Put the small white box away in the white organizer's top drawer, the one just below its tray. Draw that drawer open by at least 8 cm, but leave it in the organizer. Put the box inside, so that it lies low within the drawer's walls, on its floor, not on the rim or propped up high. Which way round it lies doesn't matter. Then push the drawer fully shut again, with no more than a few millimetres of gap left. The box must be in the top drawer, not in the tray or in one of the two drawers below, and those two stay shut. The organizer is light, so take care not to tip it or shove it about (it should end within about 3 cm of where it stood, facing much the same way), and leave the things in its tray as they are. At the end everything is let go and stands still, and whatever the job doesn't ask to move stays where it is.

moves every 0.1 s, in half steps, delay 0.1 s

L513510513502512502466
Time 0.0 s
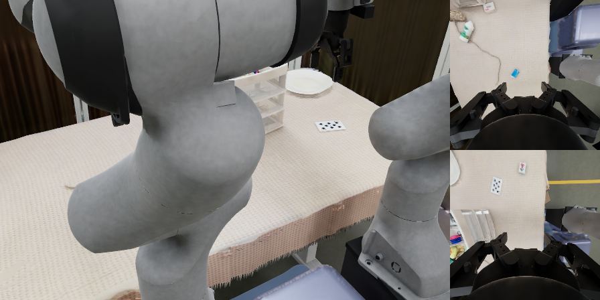C535 R563613491501600499543498410085e611526384 L448610439500600499543499410085e497526333

L526522529501524504466
L543538545501534506467
L557552554501538506482
L555560554499536506500
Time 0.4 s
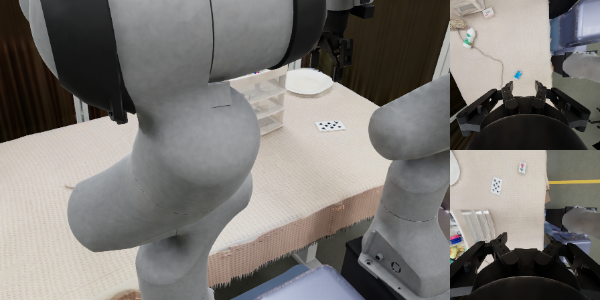C535 R563613491501600499543498410085e611526384 L451611443497600502534503406053e496526333

L555566556497536503500
L555568558495534503500
L556568562495536503500
L557568564495536503500
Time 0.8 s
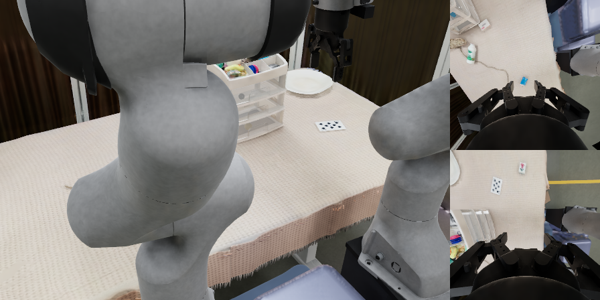C535 R563613491501600499543498410085e611526384 L461619452493600504516505401051e492523339

L559568565497536503500
L559566567497536503500
L556566568497536505500
L556564568497536505500
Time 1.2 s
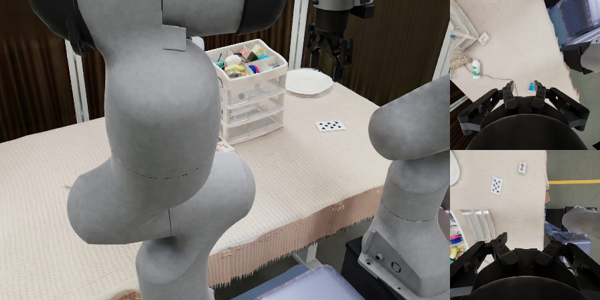C535 R563613491501600499543498410085e611526384 L469626460492599506501506400051e490520347

L553562572494536507500
L553562574494536507500
L555564574496538507500
L554566576496538507500
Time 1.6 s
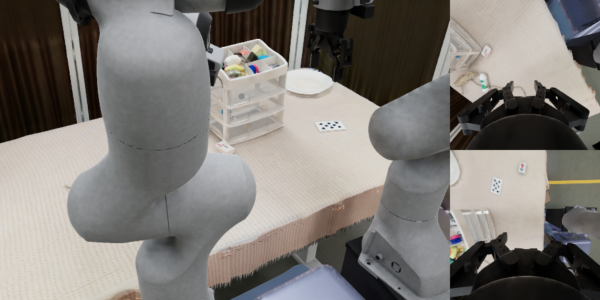C535 R563613491501600499543498410085e611526384 L478633469490599508484507402051e488518358

L557568575496538507500
L557568575496536507500
L559566575496536507500
L558568577497536505500
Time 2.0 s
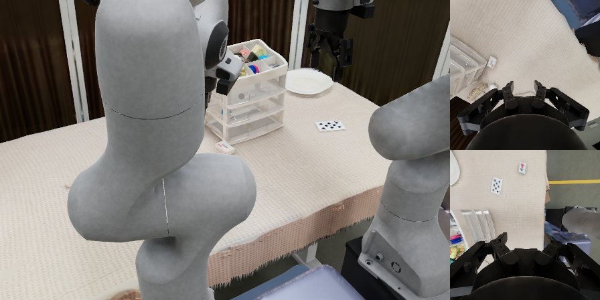C535 R563613491501600499543498410085e611526384 L488641479487598512464506407051e487519373

L558570577497536505500
L556572576497534505500
L554576576497534505500
L552580578499534506500
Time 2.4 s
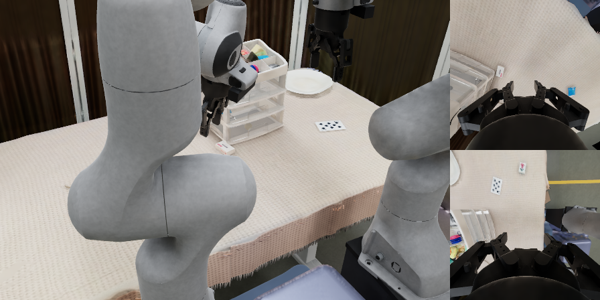C535 R563613491501600499543498410085e611526384 L496648488486598514448505415051e485521387

L550582577499534506500
L545582574499534506500
L538580566499532506500
L529572560499528506500
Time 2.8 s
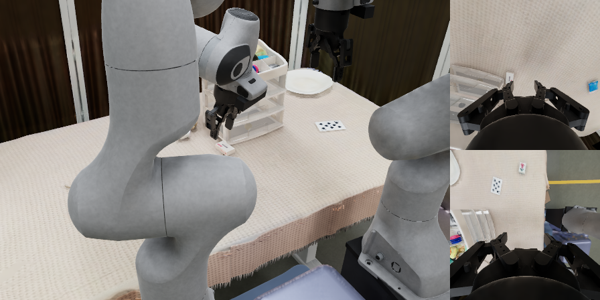C535 R563613491501600499543498410085e611526384 L502657497486598517434503425051e484526399

L518556545499522506500
L513548540501520504500
L508542535501520504500
L507538532501518504500
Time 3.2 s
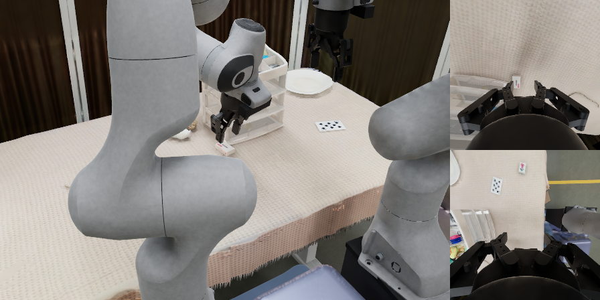C535 R563613491501600499543498410085e611526384 L505663502486597518427502432051e484530407

L506536528499518504500
L506536526499516504500
L505532522499512504500
L503532521500510502500
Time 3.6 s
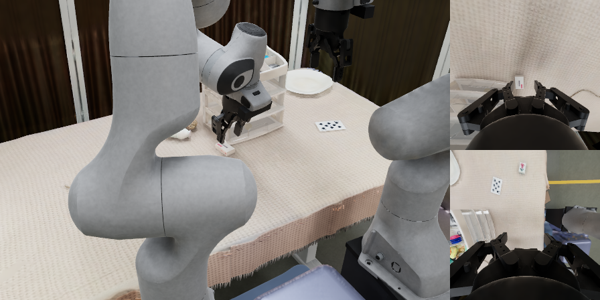C535 R563613491501600499543498410085e611526384 L506665504486597519424502435051e484531410

L505532522500508502500
L505532524500506502500
L503530521500506502500
L502526517
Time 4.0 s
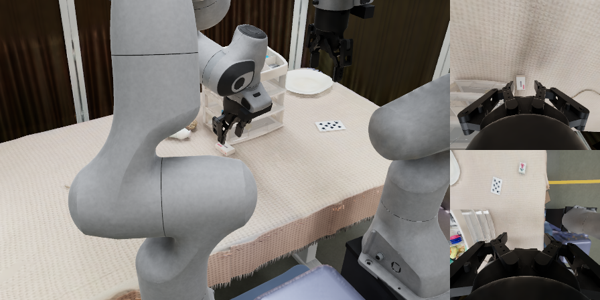C535 R563613491501600499543498410085e611526384 L506667505486597519423501437051e484533412

L501524515
L499522512
L499520512
L500520510
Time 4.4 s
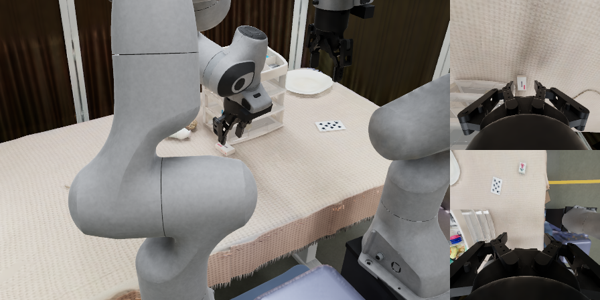C535 R563613491501600499543498410085e611526384 L507668506486597519422501437051e484534413

L502518511
L503514507
L501508504
hold
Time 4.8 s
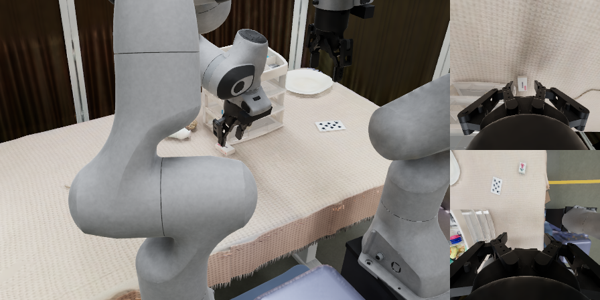C535 R563613491501600499543498410085e611526384 L507670507486597519421501438051e484535415

L498496500
L498494500
L498494498
L498494498
L499494496
L499494496
L499494496
L499494496
L499494496
L499494496
L499494496
L499496496
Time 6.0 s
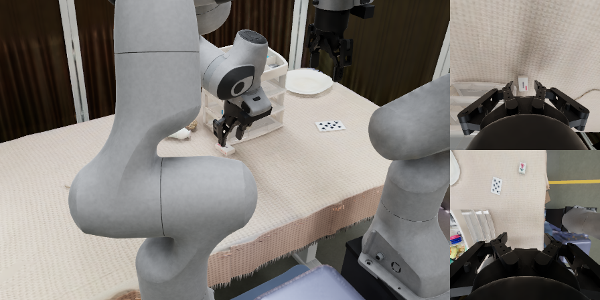C535 R563613491501600499543498410085e611526384 L507671508486597520421501438051e484536416

L499498496
L499500494
L499500494
L499500494
L499500494
L499500496
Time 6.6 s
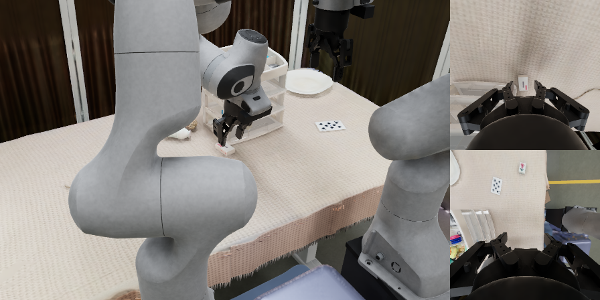C535 R563613491501600499543498410085e611526384 L507670508486597520421501439051e484535415

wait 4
L497512505
L494524509
L491534512500498500500
L490544516
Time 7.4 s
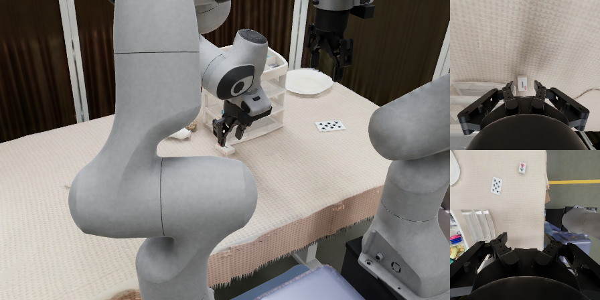C535 R563613491501600499543498410085e611526384 L506670507485597520421500439051e484535415

L494544517
L499548522500496498500
L502548525
L504546530502494498500
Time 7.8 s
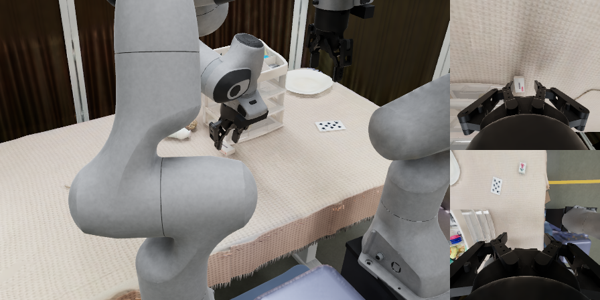C535 R563613491501600499543498410085e611526384 L504673506485597519421499439051e484536416

L505542532502496498500
L505540534
L505540534502496498500
L505540534504494499500
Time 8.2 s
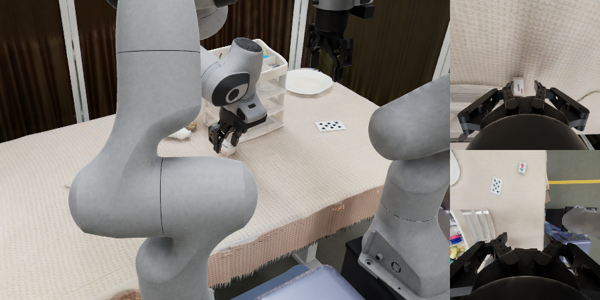C535 R563613491501600499543498410085e611526384 L503676507484597518422499438051e484538418

L505538532504494499500
L505536530502494498500
L508532528
L508528528
